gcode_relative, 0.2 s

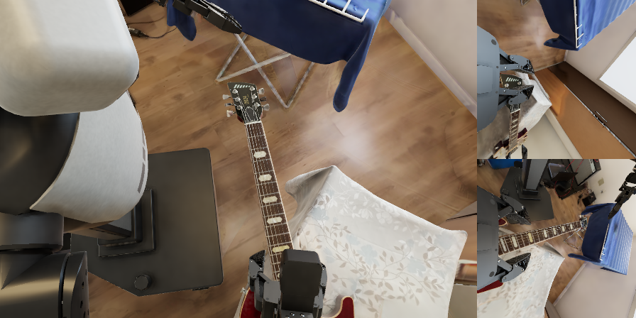R 331 -216 110, 17 55 -82, 97 -23 5, 74. L 309 341 67, 82 -44 -38, -13 -78 62, 27. Camera 241 -220 749, 4 30 -95, 99 -13 0

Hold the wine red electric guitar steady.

T1 G91 G1 X1.4 Y5.4 Z-2.3 A-0.3 B0.1 C1.7 S74.3
T2 G91 G1 X1.0 Y-2.1 Z-4.6 A-1.2 B0.3 C0.1 S26.0
